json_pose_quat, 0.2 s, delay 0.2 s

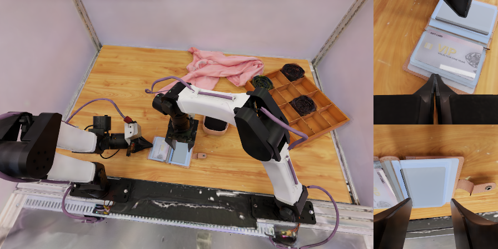R 177 48 42, -1 -7 -100, -8 -99 7, 53. L 181 173 21, 28 -90 -33, -96 -29 -2, 0. Camera -116 -3 714, 50 5 -86, 11 -99 0
{"right": {"position": [0.177, 0.048, 0.042], "rotation": [0.036, 0.999, -0.038, -0.003], "gripper": 0.053}, "left": {"position": [0.181, 0.173, 0.021], "rotation": [0.341, 0.652, -0.490, 0.468], "gripper": 0.000}}

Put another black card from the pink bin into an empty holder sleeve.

{"right": {"position": [0.200, 0.023, 0.083], "rotation": [0.048, 0.989, 0.137, 0.015], "gripper": 0.052}, "left": {"position": [0.178, 0.176, 0.013], "rotation": [0.333, 0.670, -0.485, 0.452]}}
